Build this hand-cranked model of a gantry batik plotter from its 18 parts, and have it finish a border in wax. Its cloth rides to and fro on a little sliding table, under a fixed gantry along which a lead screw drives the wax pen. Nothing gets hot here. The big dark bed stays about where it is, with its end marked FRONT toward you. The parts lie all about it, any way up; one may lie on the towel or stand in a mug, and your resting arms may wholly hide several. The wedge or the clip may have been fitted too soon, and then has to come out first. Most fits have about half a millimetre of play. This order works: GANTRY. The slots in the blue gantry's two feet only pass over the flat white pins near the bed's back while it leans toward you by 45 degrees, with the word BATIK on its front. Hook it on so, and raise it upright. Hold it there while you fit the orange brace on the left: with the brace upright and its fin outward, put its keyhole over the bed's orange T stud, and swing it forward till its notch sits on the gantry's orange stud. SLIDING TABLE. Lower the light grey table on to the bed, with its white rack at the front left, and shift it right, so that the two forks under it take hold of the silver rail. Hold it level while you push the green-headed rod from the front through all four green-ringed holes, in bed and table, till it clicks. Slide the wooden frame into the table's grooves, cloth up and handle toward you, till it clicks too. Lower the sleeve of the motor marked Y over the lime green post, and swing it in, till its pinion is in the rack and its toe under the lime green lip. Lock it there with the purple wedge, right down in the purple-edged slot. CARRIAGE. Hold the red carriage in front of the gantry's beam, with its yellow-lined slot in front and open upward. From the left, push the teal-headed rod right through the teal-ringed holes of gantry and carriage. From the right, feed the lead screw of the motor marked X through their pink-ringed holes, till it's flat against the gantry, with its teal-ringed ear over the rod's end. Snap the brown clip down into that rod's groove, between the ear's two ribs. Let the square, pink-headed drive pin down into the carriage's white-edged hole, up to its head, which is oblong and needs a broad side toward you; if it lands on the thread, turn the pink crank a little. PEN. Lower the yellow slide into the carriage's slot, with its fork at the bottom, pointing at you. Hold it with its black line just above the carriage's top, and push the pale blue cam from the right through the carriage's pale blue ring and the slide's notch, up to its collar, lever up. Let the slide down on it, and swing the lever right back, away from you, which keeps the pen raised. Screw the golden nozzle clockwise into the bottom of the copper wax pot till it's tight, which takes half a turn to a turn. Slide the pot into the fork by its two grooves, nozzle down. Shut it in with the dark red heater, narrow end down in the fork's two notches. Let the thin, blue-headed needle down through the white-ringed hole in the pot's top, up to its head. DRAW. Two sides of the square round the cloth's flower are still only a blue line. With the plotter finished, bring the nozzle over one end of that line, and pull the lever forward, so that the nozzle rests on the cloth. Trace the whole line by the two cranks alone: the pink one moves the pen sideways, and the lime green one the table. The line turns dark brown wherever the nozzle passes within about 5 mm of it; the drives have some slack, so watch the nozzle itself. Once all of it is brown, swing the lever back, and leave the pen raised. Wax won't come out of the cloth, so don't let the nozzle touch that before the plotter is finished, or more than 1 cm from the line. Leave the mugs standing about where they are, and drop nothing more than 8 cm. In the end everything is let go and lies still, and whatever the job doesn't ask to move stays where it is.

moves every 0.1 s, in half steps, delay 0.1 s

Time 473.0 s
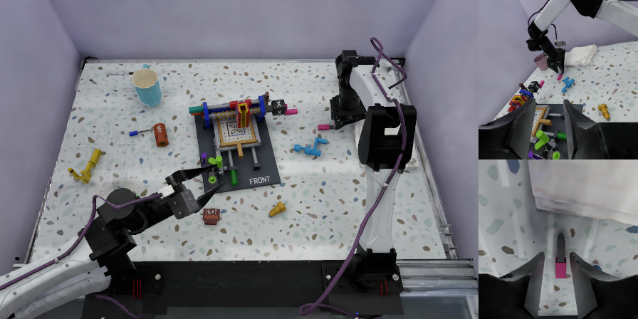C561 R579732411523597505508503400036 L491668334588486546547543423036

R486516487495500502500
R488514488496500505500
R488514488496500505500
R488514488496500505500
R489514486496500505500
R489514486496500505500
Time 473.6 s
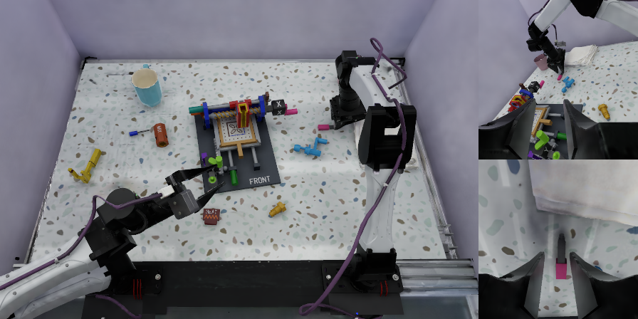C561 R579733411523597504508502400036 L491668334588486546547543423036

R488512488496500505500
R489504495
R491500500
R494500499
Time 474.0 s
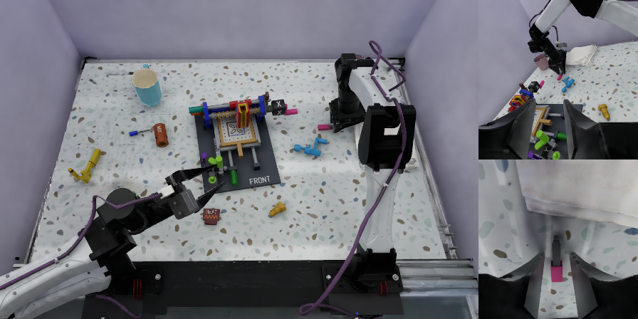C561 R578734410521598503508501400036 L491668334588486546547543423036

R494498499
R496498498
hold
hold
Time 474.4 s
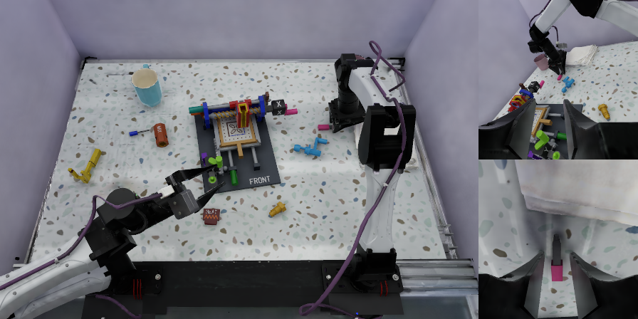C561 R577734409521598503508501400036 L491668334588486546547543423036

hold
R500498500500500500464
R500498500500500500464
R500498500500500500477
R500498500500500500492
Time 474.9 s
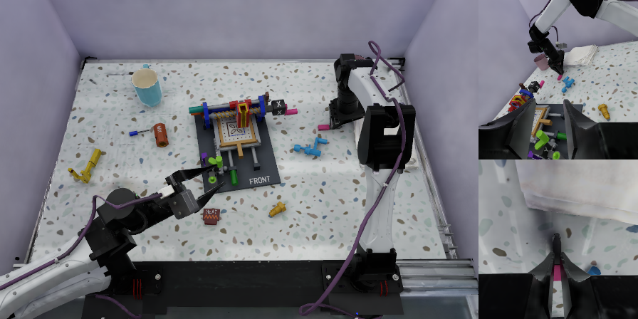C561 R577734409521598503508501400009 L491668334588486546547543423036

R500498500500500500492
R500498500500500500492
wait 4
R495468502503498503491 L509502508
R488440503504496506491 L521504516
R482412505507492509491 L532506523498500499500
R462408492507486518491 L527502518
R444420469507482525491 L513488510
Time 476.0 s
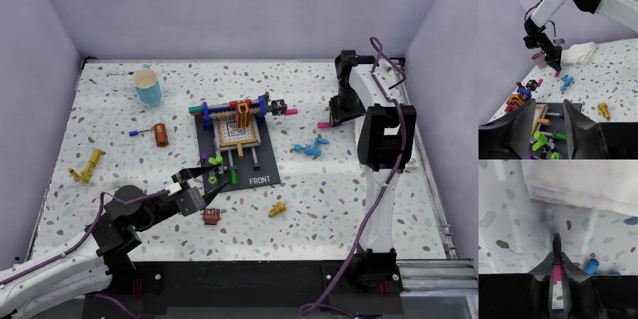C561 R575729410517598504509502400010 L495673337588491546545542422036

R429434447502476529491 L503474503504500491500
R423440436502474531491 L500470500506500492500
R423442442505474535491 L500474500505500493500
R428446449505476535491 L500478500505500493500
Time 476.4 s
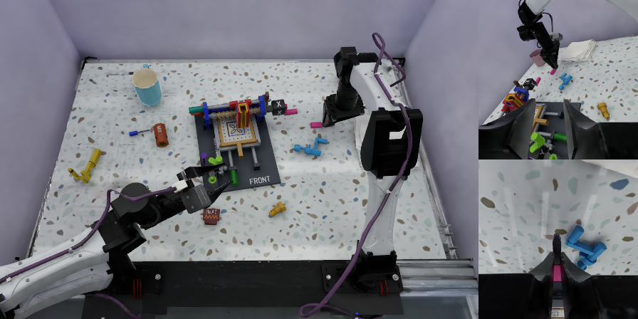C561 R565721401504600503517502402010 L495672337588490546546542422036

R429442454508478536491 L500480500502500494500
R427440457510476537491 L500484500
R427442453508476536491 L500488500
R424440454510476537491 L500490500
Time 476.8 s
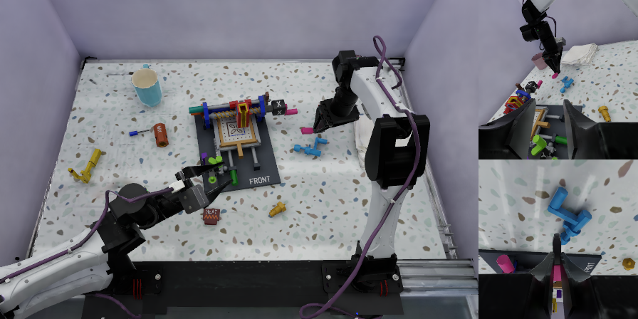C561 R556715393488599503525506403010 L495670337588487546547542422036

R424442454509476539491 L502492501
R427444453508478536491 L502492501
R425442452509478539491 L502496501
R423440451509478539491
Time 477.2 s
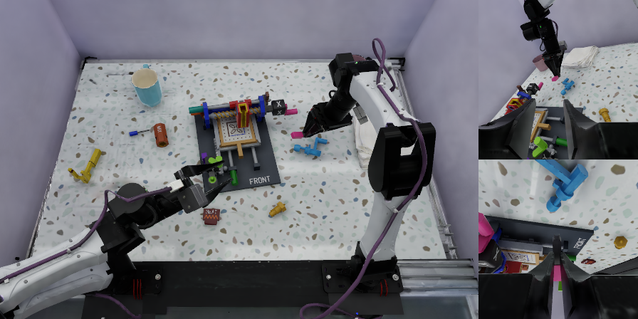C561 R545708384471596501533511406010 L495669337588486546547542422036

R427442453509478539491 L500504500
R425440452510478542491 L500504500
R423440451510476542491 L500504500
R428442451508478541491 L500506500
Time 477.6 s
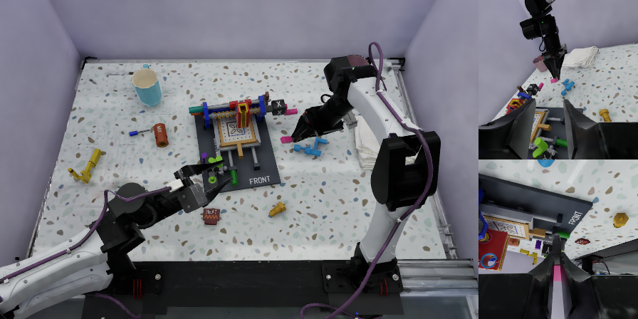C561 R537703377459591499538516409010 L495669337588486546547542422036

R425438452510478542491 L500504500
R424436449509478543491 L500506500
R428438451510478542491 L500504500
R423434451509478543491 L500504500
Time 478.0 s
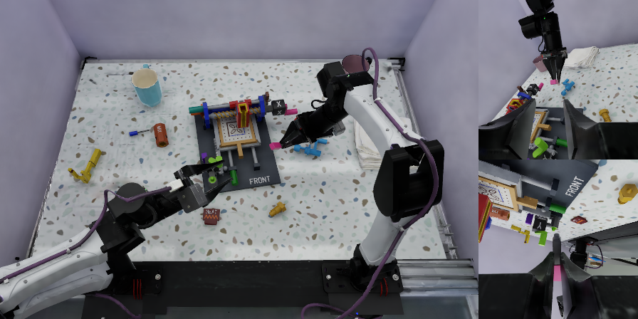C561 R525696368444583495543524413010 L495669337588486546547542422036

R423434451507480544491 L500504500
R427436453505482544491 L500504500
R427436453505482544491 L500504500
R430434456505484544491 L500504500
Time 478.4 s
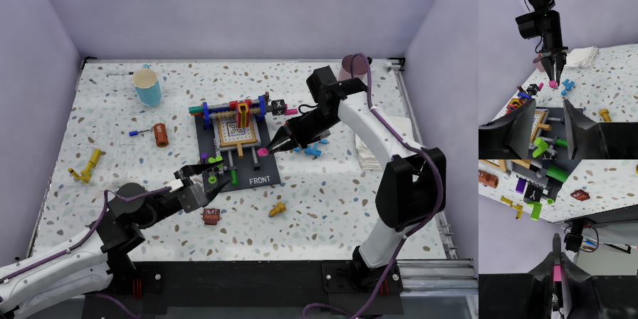C561 R517691361434575490546530417010 L495669337588486546547542422036

R434438460506486542491 L500504500
R446444468506488537491
R455452474503490532491
R462460477503490528491 L500500500502500501500
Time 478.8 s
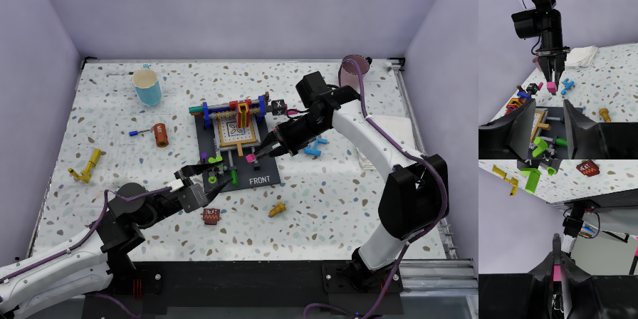C561 R509686355426566487547537420010 L495669337588486546547542422036

R468468477502490525491
R472470479502490520491
R478470481502492520491 L499498502
R477470483503492519491
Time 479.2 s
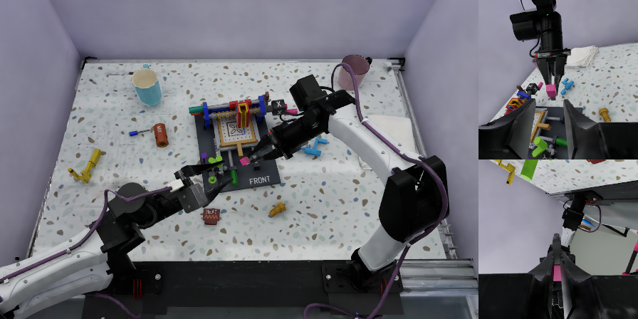C561 R505685352424562483548538421010 L495669337588486545547542422036

R479472482503492519491
R479472482503492519491 L497498501
R483472484503494519491
R487474490504496517491
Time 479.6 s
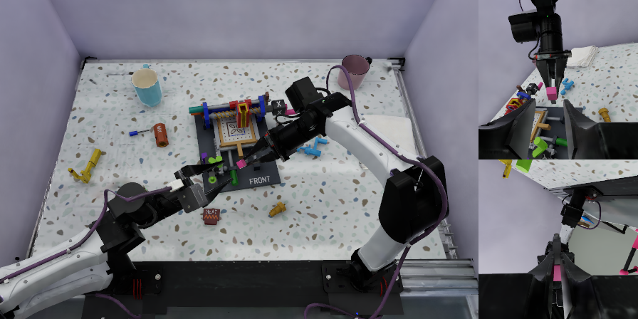C561 R503685350422560481549539422010 L495669337588486545547542422036

R490474493504496515491
R491474496504496515491
R493474497503496514491
R493474495503496514491
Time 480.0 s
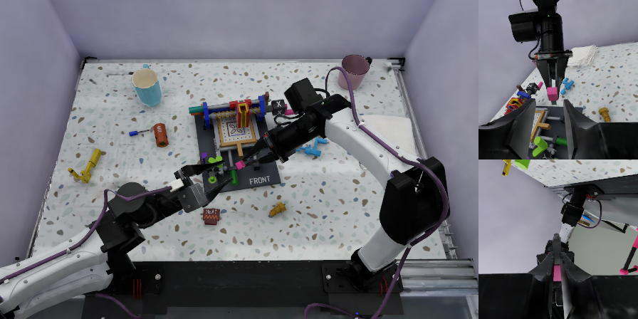C561 R503684350421559481548540422010 L495669337588487545547542422036

R493478495503496512491
R497484497503498508491
R498492499
hold
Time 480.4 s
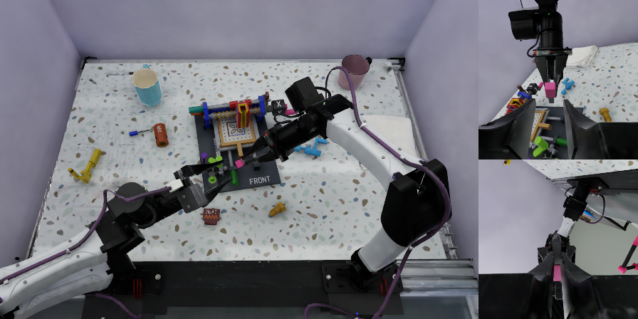C561 R502681350418555481547544423010 L495669337588486545547542422036

R500504500
R500504500
R500506500
R500504500
R500504500
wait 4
L517492507503498497505
L527488514504498495506
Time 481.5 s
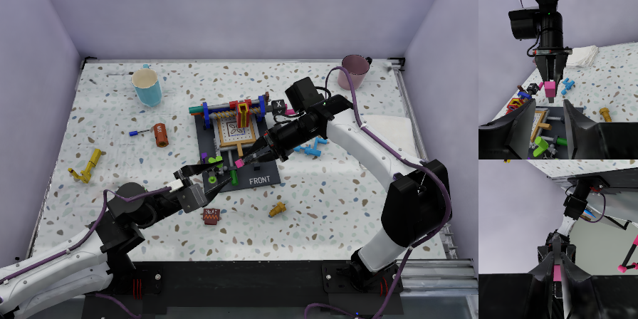C561 R502681349418555481547543423010 L495669337588486545547542422037

L534484517505496493500
L529490519504496495500
L521486516505496493500
L513486516505496493500
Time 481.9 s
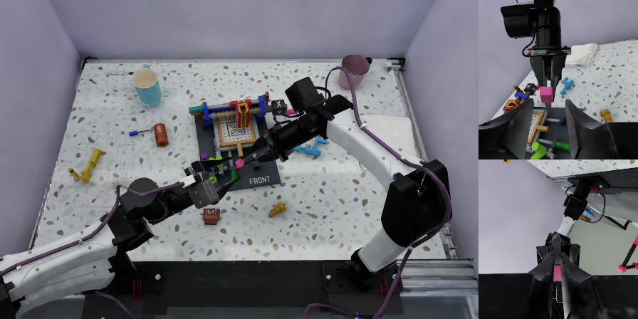C561 R502681349418555481547543423010 L500672340588490546546543422041

L511484514505496493500
L511486516502496494500
L511490514
L509492515
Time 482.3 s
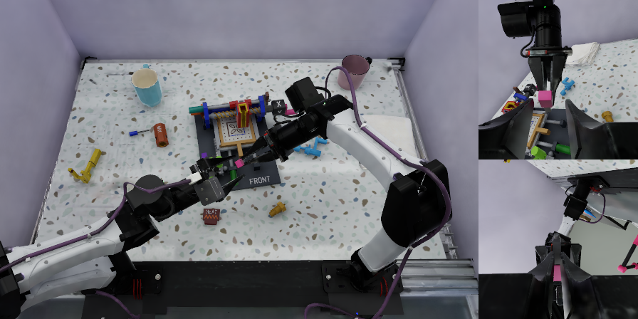C561 R502681349419555481547543423010 L502672342588490546546543422041

L508492508
L505488504502500494500
L501486503
L502486501
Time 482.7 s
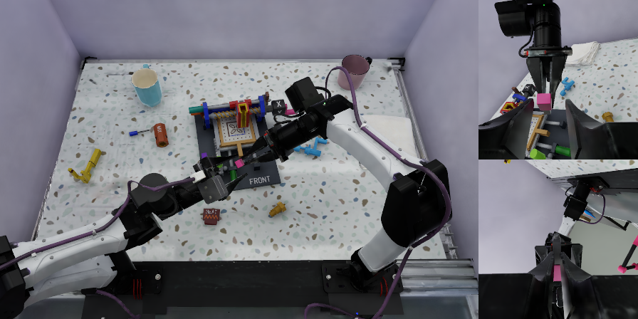C561 R502681349419555481547543423010 L503673342588490546546543422041

L501488503
L502488501
L502488501
L502492501
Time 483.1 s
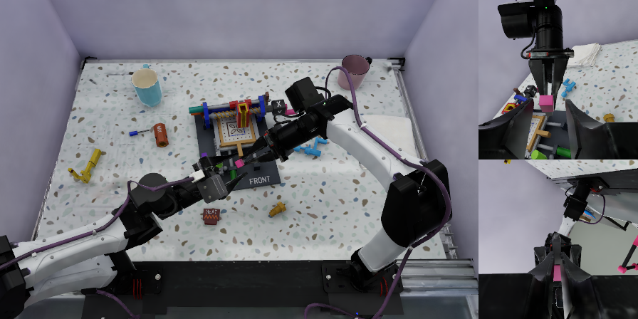C561 R502681350419555481547543423010 L503672343588488546547543423041

L500496500
hold
hold
L500504500
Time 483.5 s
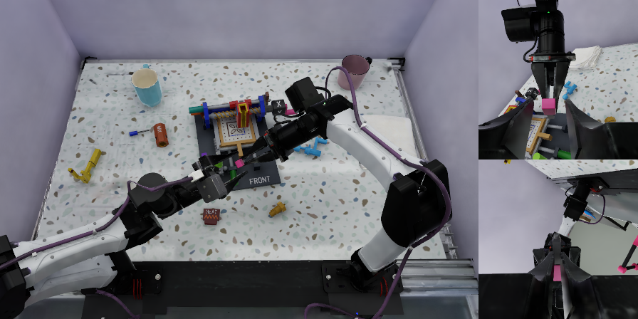C561 R502681350419555481547543423010 L503670343588487546547543423041

L500504500
L500504500
L500504500
L500504500
L500504500
L500504500
L500504500499500502460
L500504500499500502460
L500504500499500502471
L500504500499500502486
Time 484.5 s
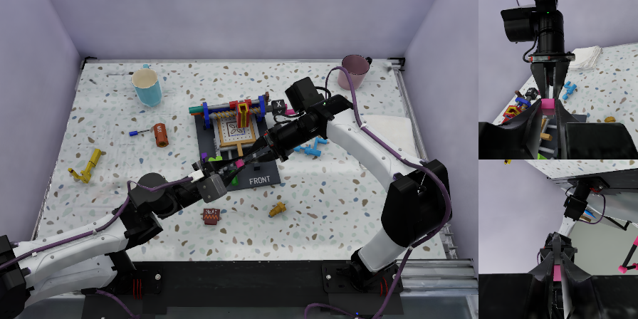C561 R502681350419555481547543423010 L503670342588487546547543423015

L500504500499500502485
L500504500499500502485
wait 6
R500500500500500500533
R500500500500500500533
R500500500500500500530
L500494500
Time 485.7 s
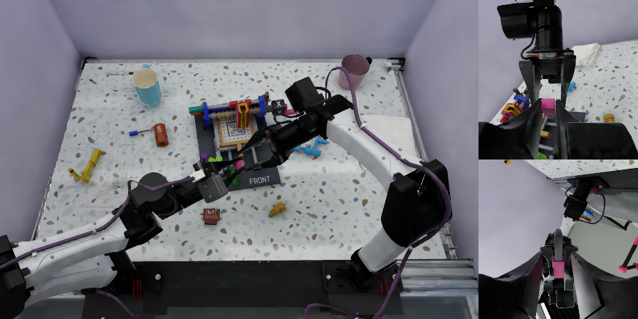C561 R502681349419555481547543423041 L503672342588490546546543422015

L500488500
L500488500
L500488500
R503502493498496499500 L500488500
R506504485496494498500 L500488500
R529496504503494499500 L500490500
R550484526506494501500 L500492500
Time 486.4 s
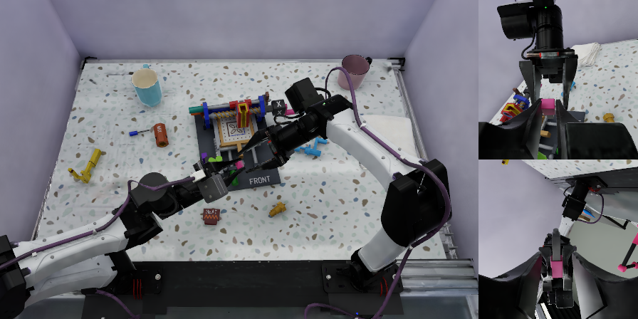C561 R503682348420556479549541423042 L503672342588489546546543422015

R546480529508496501500 L500494500
R551480538519492506500 L496500505496494498490
R551488529529486508500 L493506512492490499490
R555500528540478509500 L492498538485476495490
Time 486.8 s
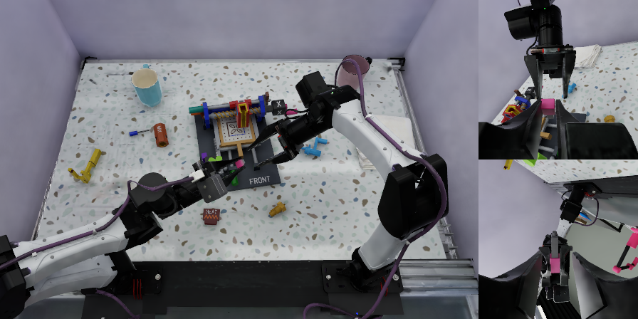C561 R510682354421558481552547428042 L502671343587487548549542424015

R557512534547476507500 L495490561475464493490
R554516532553472508500 L497488582469454491490
R551518529556468507500 L493498591466448492490
R552518531558468508500 L486516592465446496490
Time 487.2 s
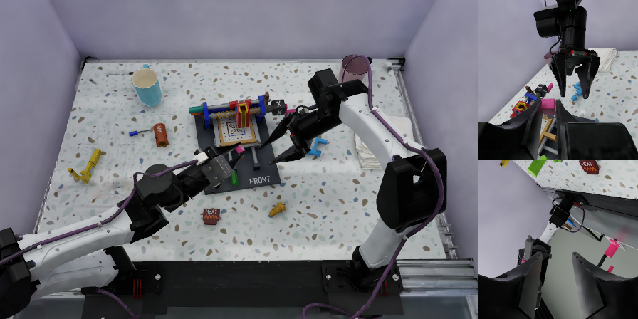C561 R517686357421559483557559443042 L503666353577487563563534430015

R555520535559468506500 L482526592465444496490
R555522535559468506500 L482530592465444496490
R554522537560468507500 L480532592465444496490
R554522537560468507500 L479532589467444496490
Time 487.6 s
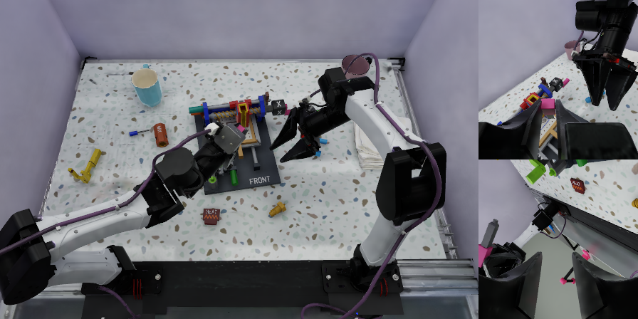C561 R524690361422560485561572467042 L504666366559495580579522443015

R554520537560470507500 L477534588467442496490
R553518538560470509500 L475536587467442496490
R550516539561470509500 L474540585467442496490
R550520539561468509500 L472544584467442496490
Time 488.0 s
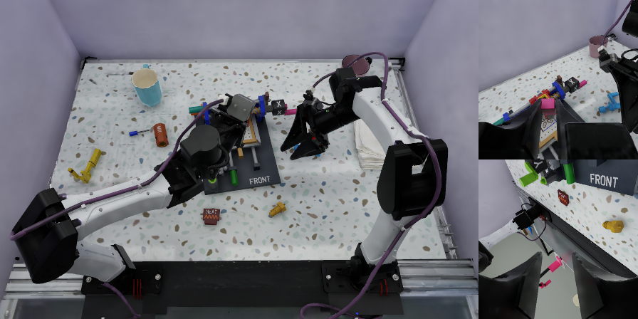C561 R531694364421561489562578494042 L504667380537503593592513463015

R550520539561468509500 L470548579466442498490
R549520537561468511500 L471550577466444498490
R550520535559470510500 L470554574467444501490
R550518535559470510500 L470556570467446501490
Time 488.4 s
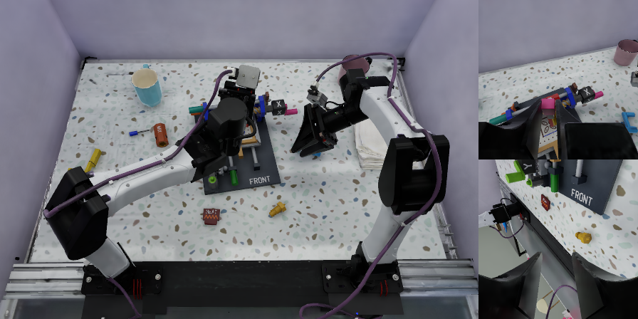C561 R538699368422562493559578521042 L504668394514514598599505486015

R548516534558468512500 L471560566469446502490
R548516536560468513500 L478556565472452499490
R547514538560468513500 L486548566478456495490
R545510537560468513500 L483568543482468501490
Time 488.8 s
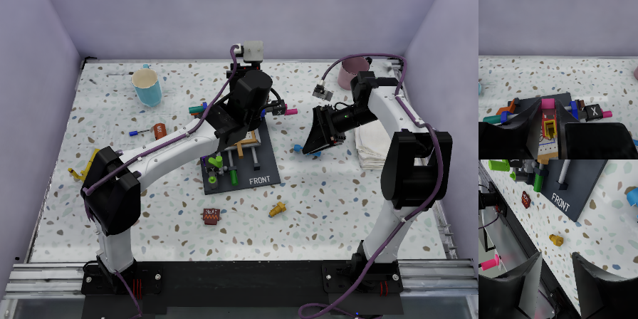C561 R546704372421561496552571547042 L505671407494523597600499507015

R545508537559468515500 L480588522484478506490
R545508537559468515500 L475582498486486511490
R545508537559470515500 L477562492489490510490
R546508535559470515500 L477544492492492509490
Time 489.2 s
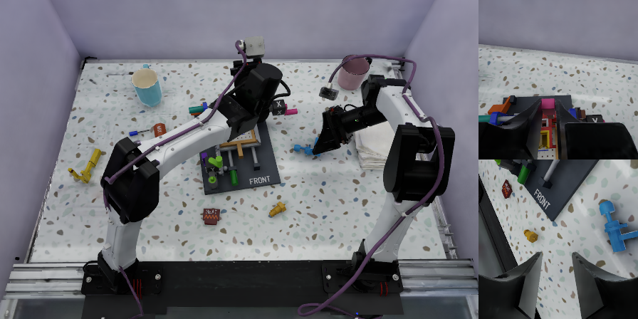C561 R553709375420559498541558570042 L505677411488526596599498513015

R544506534561470516500 L479538493492492509490
R543506536561470516500 L479536493492494509490
R543506536559470515500 L479536493492494509490
R543506536559470515500 L481534494492494509490
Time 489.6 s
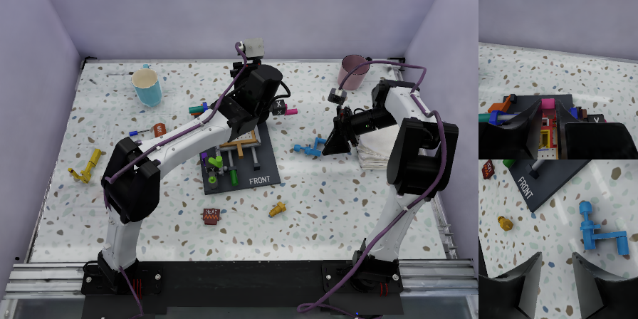C561 R561715379417556500526537589042 L504679410486527595599499515015

R544506534559472515500 L485526495494496508490
R543506536553478512500 L490514498496496505490
R540506539548484510500 L496508498
R534500541542488509500
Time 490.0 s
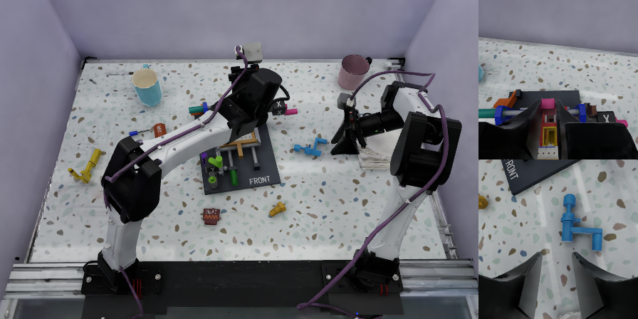C561 R567719383416554502515519597042 L502682410483529594599502517015

R517502527528492510500 L502496501
R501502513516496509500 L504490502
R493500501507500509500 L504486502
R489500500502502510500 L506486502503502497490
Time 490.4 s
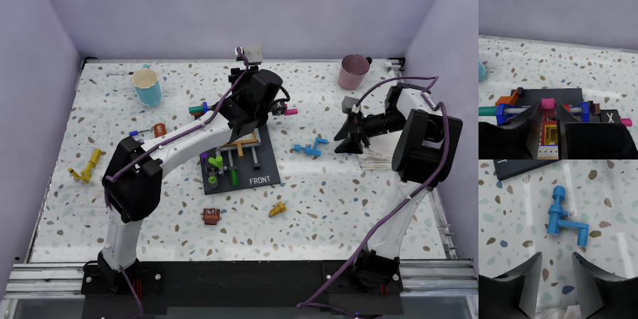C561 R569721385415553503510510599042 L502683409483530594599503517015

R488504497502502510500 L506484502
R487504499502502510500 L506484502
R486506498500502509500 L505484504
R486506498500502509500 L506482502504502495490
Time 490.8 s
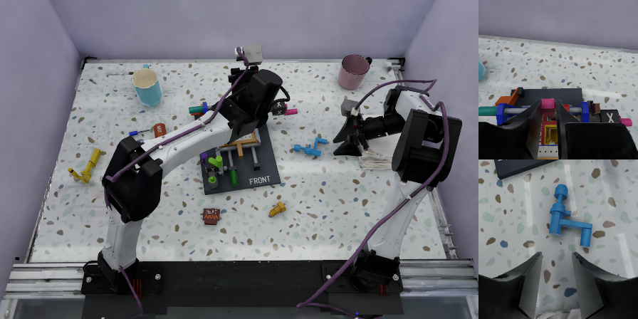C561 R568723384415553503510510599042 L502683409483530594599503517015

R485502500500502509500 L506482502504502495490
R487498501500502509500 L506482502504502495490
R489494504501504507500 L505484504
R490492502500504509500 L504486502
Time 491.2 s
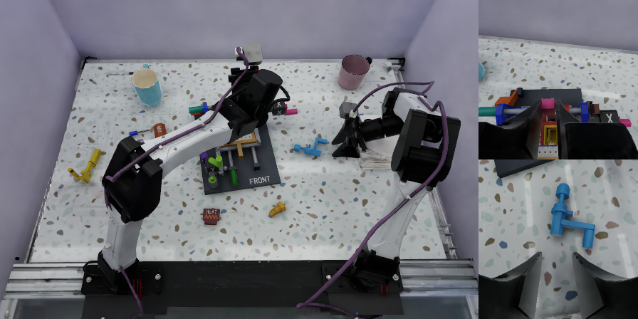C561 R568725384415553503509510599042 L502682410483529594599502517015

R490492502500504509500 L504488502
R490490502500504509500 L502492501
R492490503499504506500 L500494500
R495494502 L500496500
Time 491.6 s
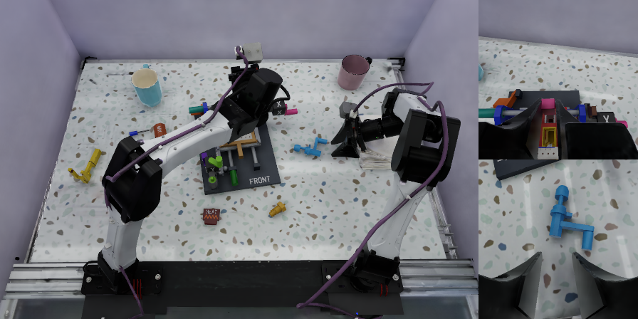C561 R567724384414551504510510599042 L503681410484528594599501517015

R497494501
R498496499
L498496499
L498496499
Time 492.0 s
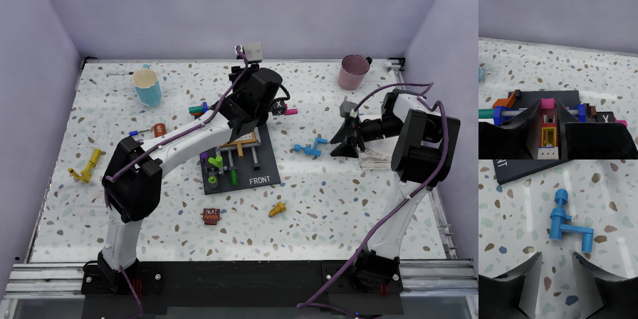C561 R566724384413550504511511599042 L503681410484529595599501516015

L499496497
R502496501 L499496497
L499496497
L499496497
L499496497
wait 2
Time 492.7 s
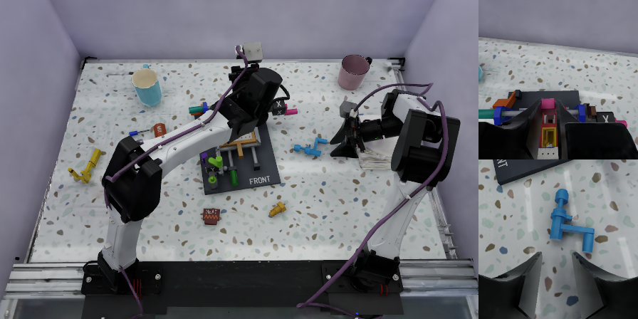C561 R566724384413550504511511599042 L503681410484528595599501516015

hold
hold
L500504500
L500504500
